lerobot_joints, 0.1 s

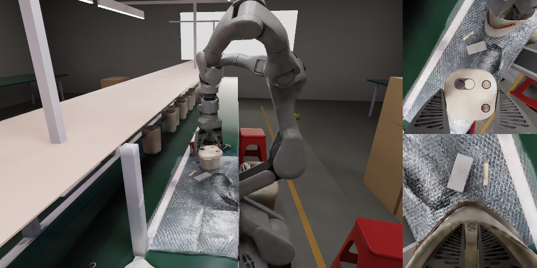R joints 32 -22 -123 -116 127 -52 -33, 317 -41 55, 0 1 -100, 93 -37 -1, 27. L joints -83 47 153 -139 -121 58 7, 294 214 215, 0 0 -100, -85 -53 0, 114. Camera 189 1217 665, 13 -93 -34, -99 -14 0
{"right_j1.pos": 32.3, "right_j2.pos": -22.3, "right_j3.pos": -123.3, "right_j4.pos": -116.3, "right_j5.pos": 127.2, "right_j6.pos": -52.3, "right_j7.pos": -32.6, "right_grip.pos": 23, "left_j1.pos": -83.4, "left_j2.pos": 47.1, "left_j3.pos": 153.3, "left_j4.pos": -138.6, "left_j5.pos": -120.5, "left_j6.pos": 58.1, "left_j7.pos": 6.7, "left_grip.pos": 95}

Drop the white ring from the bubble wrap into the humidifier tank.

{"right_j1.pos": 37.9, "right_j2.pos": -24.0, "right_j3.pos": -121.3, "right_j4.pos": -118.9, "right_j5.pos": 132.3, "right_j6.pos": -54.8, "right_j7.pos": -33.0, "right_grip.pos": 24, "left_j1.pos": -83.4, "left_j2.pos": 47.1, "left_j3.pos": 153.3, "left_j4.pos": -138.6, "left_j5.pos": -120.5, "left_j6.pos": 58.1, "left_j7.pos": 6.7, "left_grip.pos": 91}
